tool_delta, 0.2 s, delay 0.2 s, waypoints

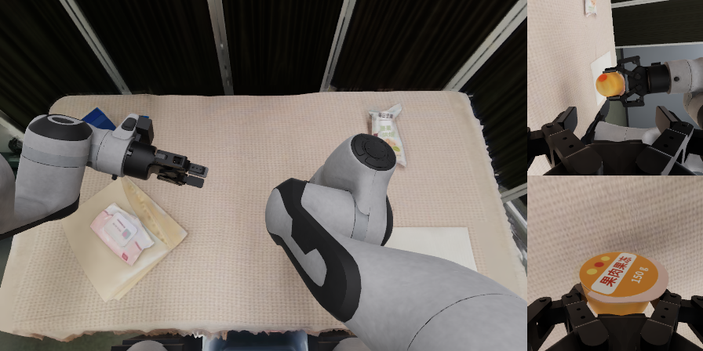R 88 722 178, -20 98 -6, -27 -11 -96, 63. L -136 633 244, 94 29 -19, 28 -96 -9, 85. Camera 873, 0 93 37, 100 0 0

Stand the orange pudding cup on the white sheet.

R640497492497574523460 L500524440501500496501
